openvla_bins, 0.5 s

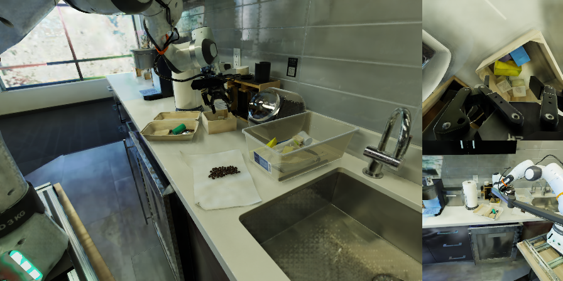R 49 -131 968, 25 85 46, -90 3 44, 71. Camera 418, -5 -89 -46

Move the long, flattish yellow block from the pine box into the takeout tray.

129 129 129 127 128 129 204
